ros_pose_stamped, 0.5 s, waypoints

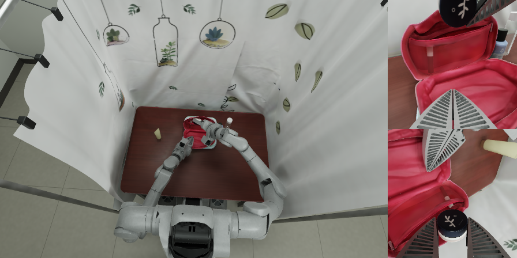R 602 -11 155, 59 46 -66, 6 79 61, 56. L 546 27 19, 78 -35 -52, -42 -91 -1, 0. Camera -27 6 1365, 43 1 -90, 5 -100 2
right_pose: {position: {x: 0.6024, y: -0.0105, z: 0.1553}, orientation: {x: 0.127, y: 0.902, z: 0.297, w: 0.287}}
right_gripper: {position: 0.0558}
left_pose: {position: {x: 0.5457, y: 0.0269, z: 0.0193}, orientation: {x: 0.851, y: -0.188, z: 0.480, w: 0.102}}
left_gripper: {position: 0.0000}

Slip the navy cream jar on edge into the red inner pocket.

right_pose: {position: {x: 0.6100, y: -0.0078, z: 0.1510}, orientation: {x: 0.003, y: 0.928, z: 0.236, w: 0.289}}
right_gripper: {position: 0.0498}
left_pose: {position: {x: 0.5438, y: 0.0272, z: 0.0164}, orientation: {x: 0.853, y: -0.188, z: 0.476, w: 0.101}}
